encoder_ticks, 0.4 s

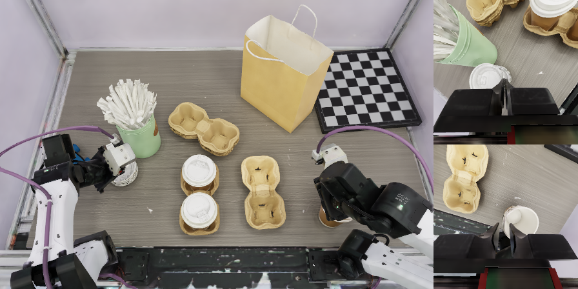R joints 48 36 43 -68 20 20, 120 -240 144, 56 12 -82, 35 -93 11, 24. L joints 19 54 33 -42 45 73, 225 278 106, 52 -57 -63, -83 -50 -24, 2. Camera -176 23 951, 49 0 -87, 0 -100 -1
2591,2453,2541,1270,2276,2278,24,2259,2660,2425,1565,2563,2878,2

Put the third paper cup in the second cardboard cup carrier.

2583,2453,2533,1277,2270,2279,1,2259,2660,2425,1565,2563,2878,1
